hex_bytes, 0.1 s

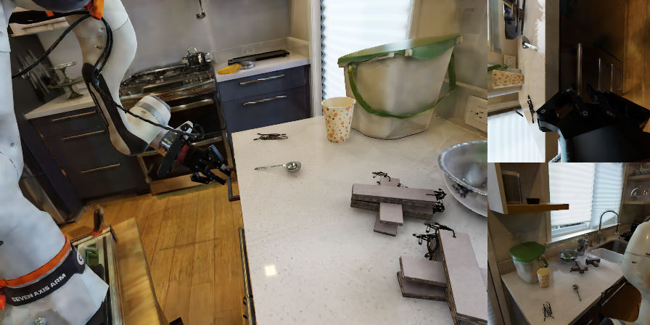R -135 437 695, 76 60 -24, -63 77 -6, 32. Camera 369, -8 49 87, 99 17 0

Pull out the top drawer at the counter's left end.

7FF7FE823800800800A22
